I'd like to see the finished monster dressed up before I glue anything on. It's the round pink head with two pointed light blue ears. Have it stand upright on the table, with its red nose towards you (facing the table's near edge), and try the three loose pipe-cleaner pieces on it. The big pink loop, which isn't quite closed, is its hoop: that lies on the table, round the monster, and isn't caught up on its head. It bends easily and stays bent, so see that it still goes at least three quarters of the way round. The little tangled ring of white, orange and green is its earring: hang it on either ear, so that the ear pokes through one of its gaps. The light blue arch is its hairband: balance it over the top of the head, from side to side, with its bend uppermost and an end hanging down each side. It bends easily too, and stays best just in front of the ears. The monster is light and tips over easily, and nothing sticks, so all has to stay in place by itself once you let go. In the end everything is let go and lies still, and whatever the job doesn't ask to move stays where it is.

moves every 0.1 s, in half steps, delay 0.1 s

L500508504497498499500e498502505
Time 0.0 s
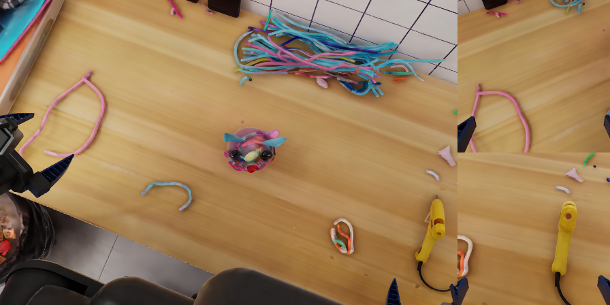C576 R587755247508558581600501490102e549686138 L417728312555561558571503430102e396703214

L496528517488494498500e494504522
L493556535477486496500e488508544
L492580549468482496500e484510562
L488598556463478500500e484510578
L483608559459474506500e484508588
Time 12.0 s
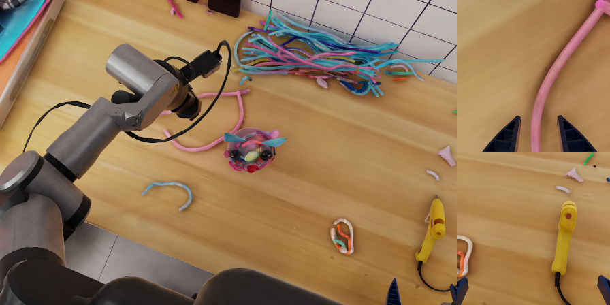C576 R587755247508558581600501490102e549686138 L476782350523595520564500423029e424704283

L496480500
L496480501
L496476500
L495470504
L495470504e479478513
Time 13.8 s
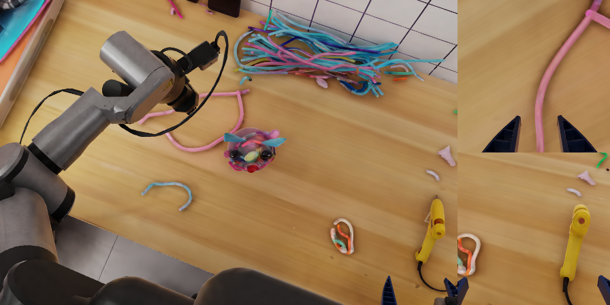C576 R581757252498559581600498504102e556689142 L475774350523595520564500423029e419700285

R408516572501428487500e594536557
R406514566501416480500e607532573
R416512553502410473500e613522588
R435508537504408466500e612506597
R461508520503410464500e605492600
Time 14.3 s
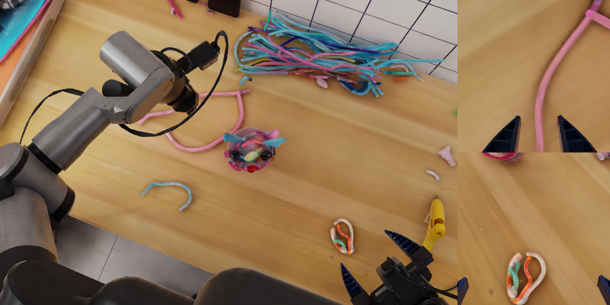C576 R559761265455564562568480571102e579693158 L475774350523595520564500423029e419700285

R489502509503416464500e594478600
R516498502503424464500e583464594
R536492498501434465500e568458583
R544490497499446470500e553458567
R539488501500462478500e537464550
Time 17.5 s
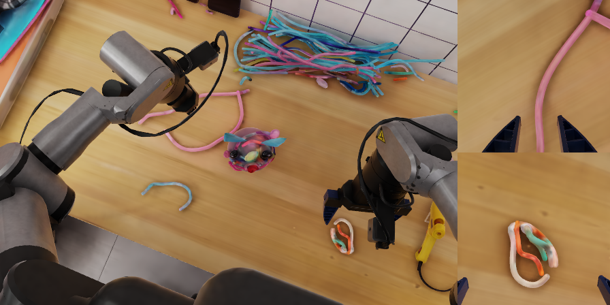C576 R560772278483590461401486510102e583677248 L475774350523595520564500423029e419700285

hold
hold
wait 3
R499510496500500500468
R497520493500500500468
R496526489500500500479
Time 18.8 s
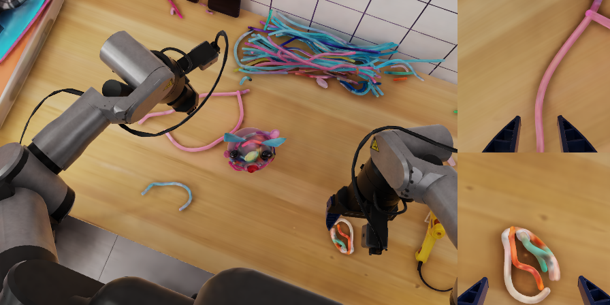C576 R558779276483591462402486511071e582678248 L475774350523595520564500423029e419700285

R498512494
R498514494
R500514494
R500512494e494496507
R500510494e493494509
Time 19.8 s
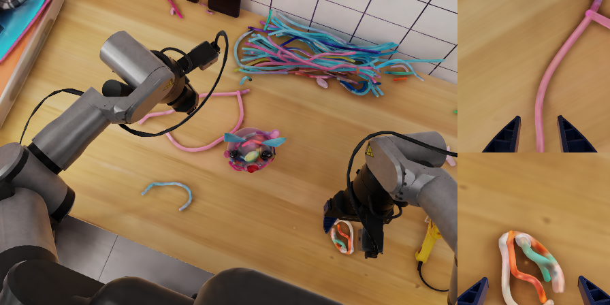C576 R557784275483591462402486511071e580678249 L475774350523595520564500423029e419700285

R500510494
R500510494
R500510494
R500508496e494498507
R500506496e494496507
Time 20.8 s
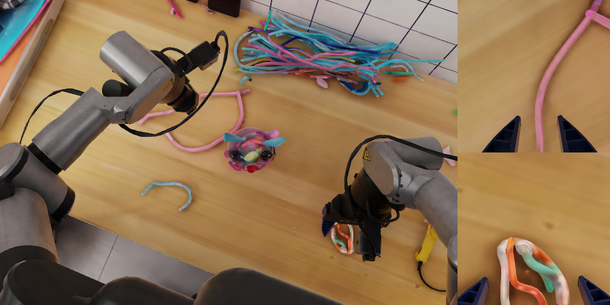C576 R557786273483591462402486511071e579679250 L475774350523595520564500423029e419700285

R500500500500500500460
R500500500500500500460
R500500500500500500460
R500500500500500500460
R500500500500500500460
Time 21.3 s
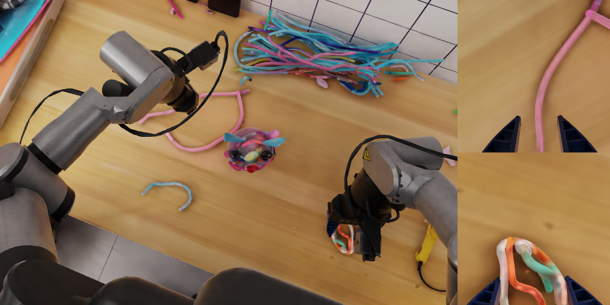C576 R557786273483591462402486511049e580678250 L475774350523595520564500423029e419700285

R500488500
R500476500
R503468501
R502468499
R500468500
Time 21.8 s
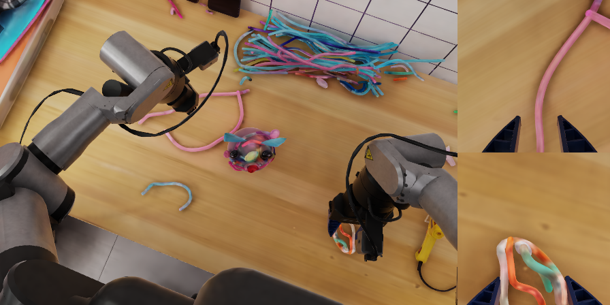C576 R557781273483591462402486511049e582675249 L475774350523595520564500423029e419700285

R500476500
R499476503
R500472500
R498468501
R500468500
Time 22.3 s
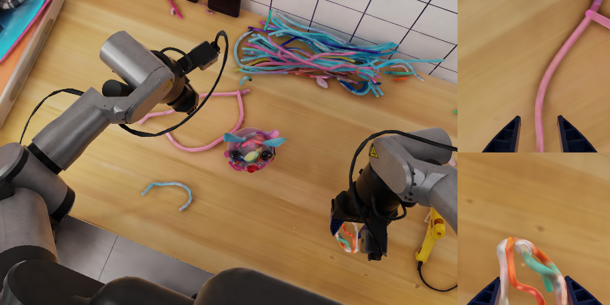C576 R557775273483591462402486511049e585670249 L475774350523595520564500423029e419700285

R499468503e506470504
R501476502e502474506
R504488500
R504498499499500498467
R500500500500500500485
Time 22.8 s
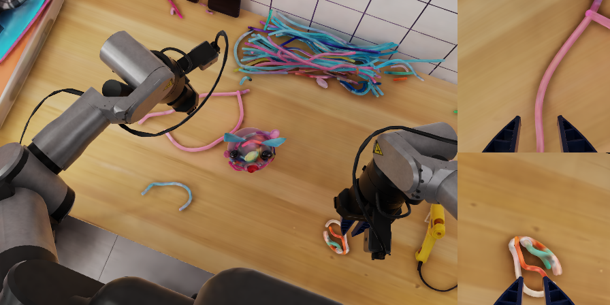C576 R557770273483591462402486511001e586666249 L475774350523595520564500423029e419700285

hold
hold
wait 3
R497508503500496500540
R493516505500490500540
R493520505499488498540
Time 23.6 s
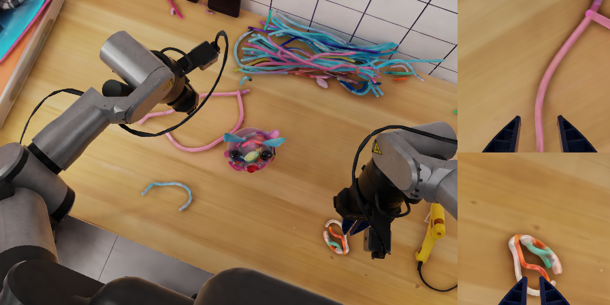C576 R556771274484591461401486507028e585667250 L475774350523595520564500423029e419700285

R495522504497490497540
R495522504497490499528
R495522504499490498514
R497522503499490498500
R494520502499488498500
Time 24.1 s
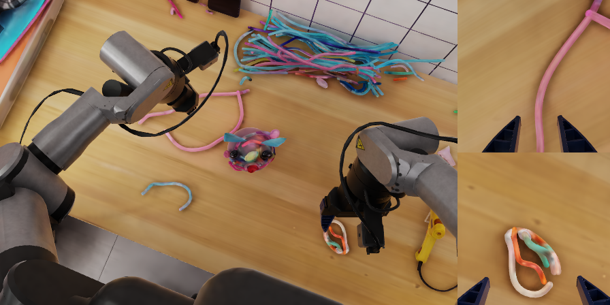C576 R555776276488591459401487498069e579671253 L475774350523595520564500423029e419700285

R497514499499494498500
R498512494
R501516493
R501518493
R501516493
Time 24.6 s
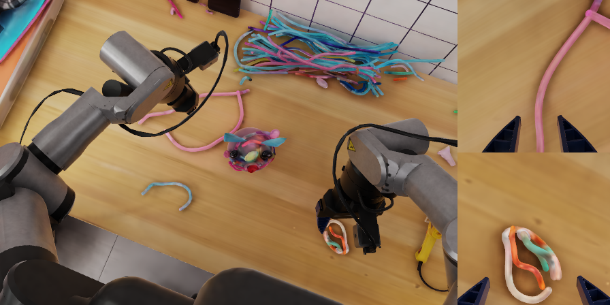C576 R554780275490591459401487496069e576674254 L475774350523595520564500423029e419700285

R500514494499498498500
R500512494
R499512496
R500512496
R500510496
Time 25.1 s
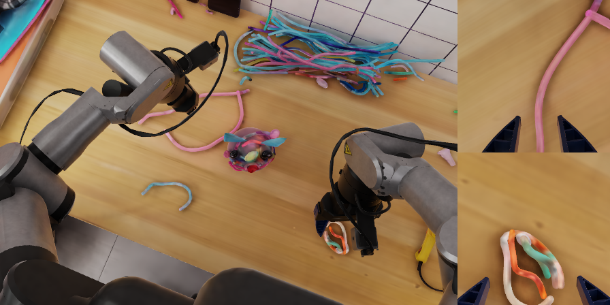C576 R553782274491591459401487495069e575675254 L475774350523595520564500423029e419700285

R502510495
R502510495
R500512494
R500512496
R500510496
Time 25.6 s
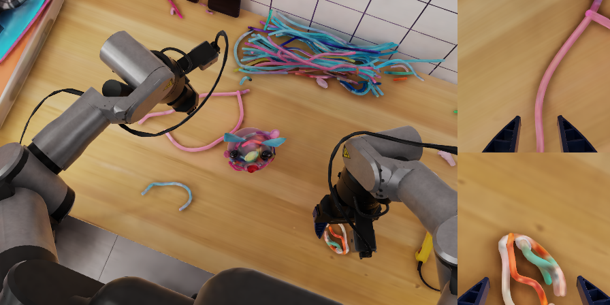C576 R553784274491591459401487495069e575676253 L475774350523595520564500423029e419700285

R500510496
R500510496
R500508496
R501506497
R501504497
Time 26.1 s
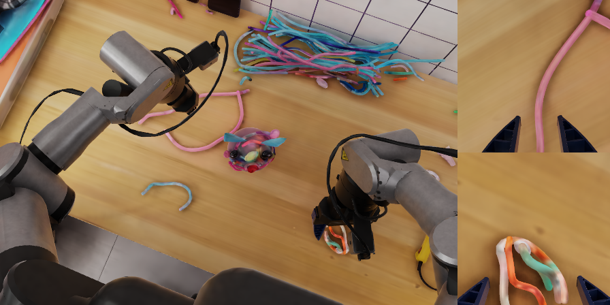C576 R553786273491591459401488495069e574678253 L475774350523595520564500423029e419700285

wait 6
R500502504
R499504509
R499502507500498500460
R499500503498500501460
R498498501498500501460
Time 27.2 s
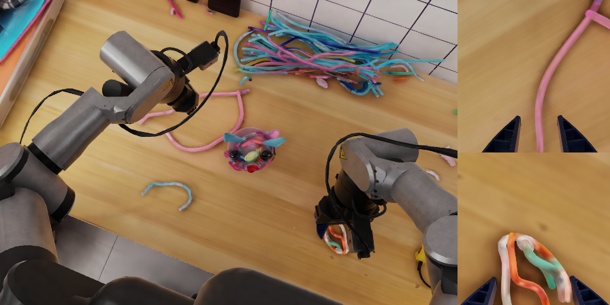C576 R554787274492590458401488494049e573679254 L475774350523595520564500423029e419700285

R498498501500500500460
R498498501501500502460
R498498501501500502460
R501486502
R498476501
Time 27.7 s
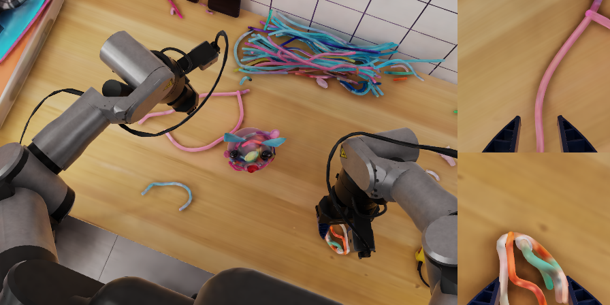C576 R553786273491590458401488494049e573678254 L475774350523595520564500423029e419700285

R499468503
R498468501
R501468502
R501476502
R501488502
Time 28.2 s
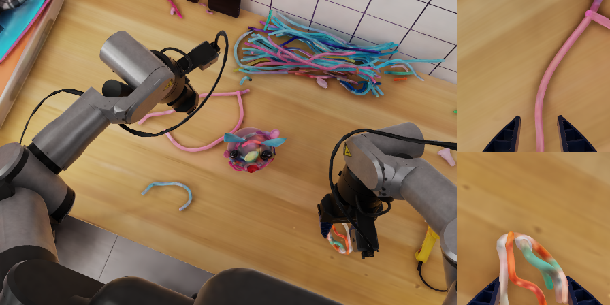C576 R554779274491590458401488494049e577674254 L475774350523595520564500423029e419700285

hold
hold
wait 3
R498500501500502500490e500498500
R496498501499506498490e502498499
R497498503501512497490e502496499
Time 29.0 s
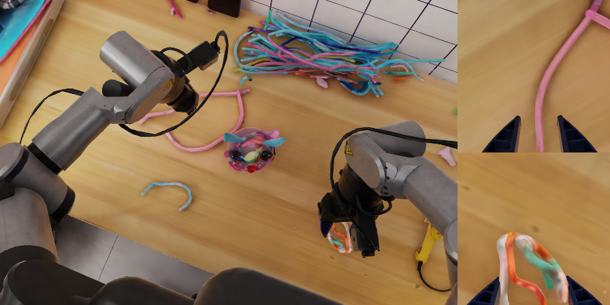C576 R553779274491590458401488496049e577672254 L475774350523595520564500423029e419700285

R492494507501518497490e504494500
R493492509500524496490e504492500
R490490513500528496490e504492500
R488488513500534496490e506490500
R487486516498538494490e506490500
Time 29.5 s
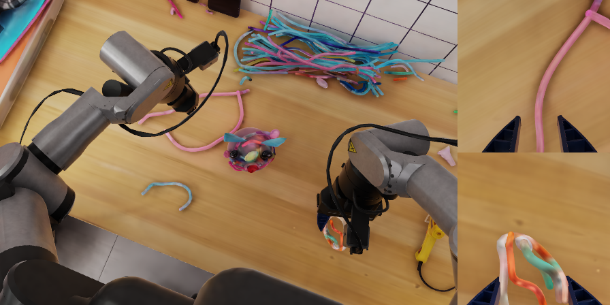C576 R550776276484591462402491520049e579670254 L475774350523595520564500423029e419700285

R487484516498542494490e506488500
R485482521498546494490e508486499
R485480521496548495490e508484499
R482480525496552495490e508484499
R484478526493554494490e510482498
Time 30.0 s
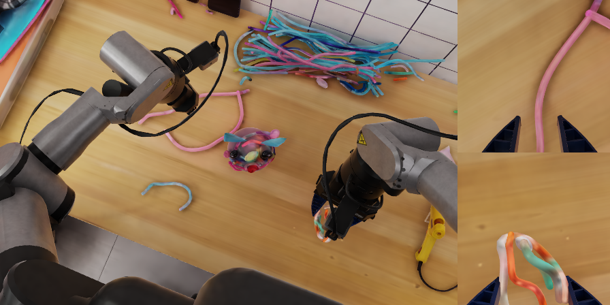C576 R546772282473591468420497560049e581667253 L475774350523595520564500423029e419700285

R484476524491556495490e510482498
R483474528492558497490e511482496
R483472528490558497490e513480495
R483470528488560498490e511480496
R483470528488560498490e511480496
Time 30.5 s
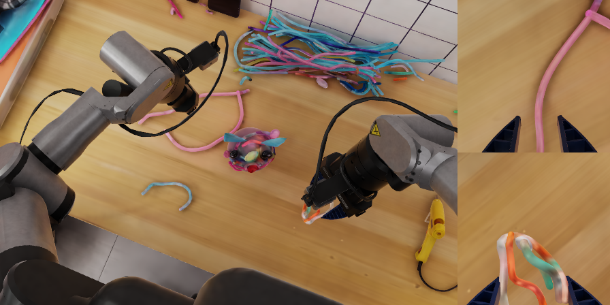C576 R540764288460589478463507593049e583662252 L475774350523595520564500423029e419700285

R486468529487558499490e511480496
R486468529486558502490e509482496
R487468531484558502490e509482494
R488468529484556502490e509484494
R488468529484554504490e509482494
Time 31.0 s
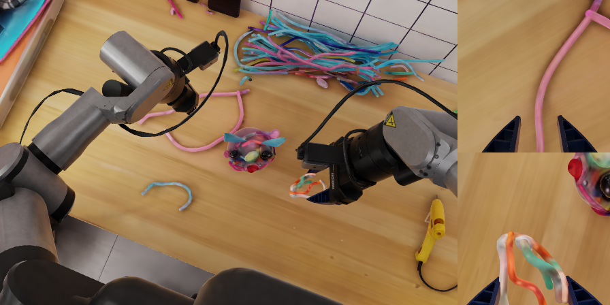C576 R536755297449586490520523595049e586657251 L475774350523595520564500423029e419700285

R488466529485550506490e509482494
R493470526483548505490e507486495
R493472525483546505490e507486495
R493472525485542506490e507486495
R494474522485538506490e507486495
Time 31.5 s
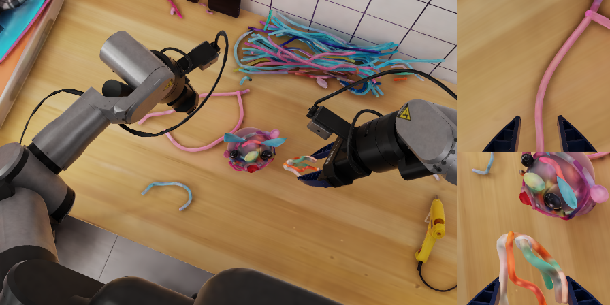C576 R533747303443582501555538574049e588654250 L475774350523595520564500423029e419700285

R497478519487534505490e507490495
R496480517489530504490e507490495
R496482512491524506490e505492496
R496486512493518505490e502494499
R499492509493514503490e500496500
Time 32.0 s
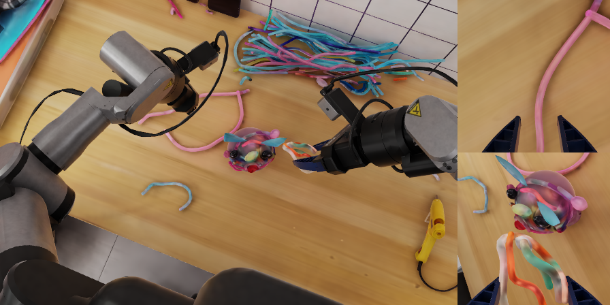C576 R532743307440579506568547556049e589652249 L475774350523595520564500423029e419700285

R500496506496508501490e500498500
Re502498499
hold
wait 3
R496502510
R491504521
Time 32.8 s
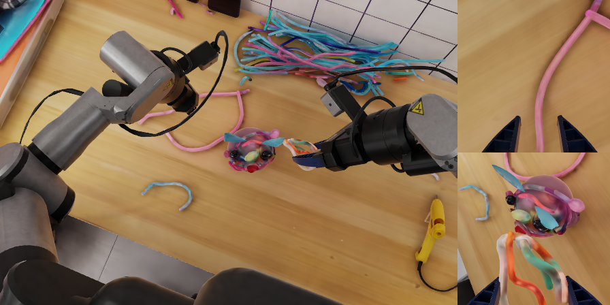C576 R532742308440579507569548554049e588652250 L475774350523595520564500423029e419700285

R486506525
R485506528
R484506526
R486504523e485522510
R485508521502502499490e486524508
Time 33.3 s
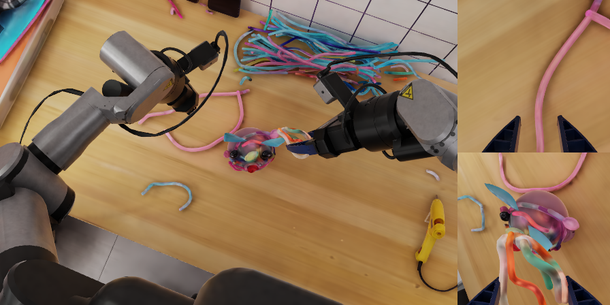C576 R528744315440580507570547554049e582656254 L475774350523595520564500423029e419700285

R483512522
R484514519
R485514517
R487514516
R486512514
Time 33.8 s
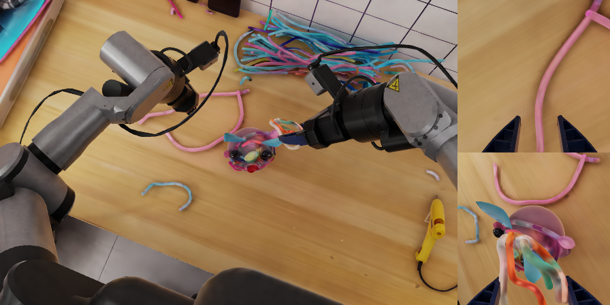C576 R525747319440580508570547554049e578660256 L475774350523595520564500423029e419700285

R491508510
R493508503
R494512500
R491516499
R494514500
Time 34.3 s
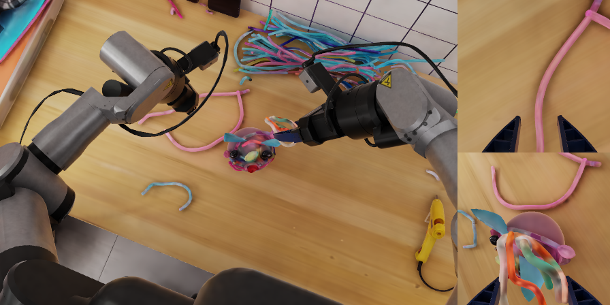C576 R523749320440580508570547554049e575662258 L475774350523595520564500423029e419700285

R494512500
R496512500
R496512500
R496510500
R496510500
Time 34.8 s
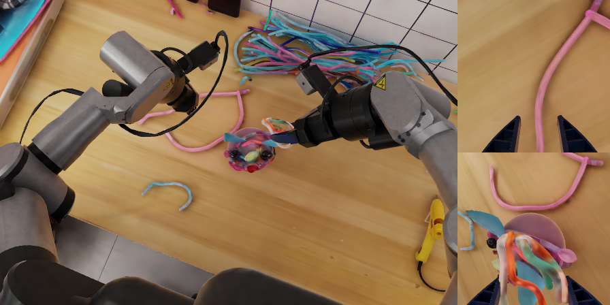C576 R522752320440580508570547553049e573664258 L475774350523595520564500423029e419700285

R496510500
R496510500
R496510500
R496512500
R496512500
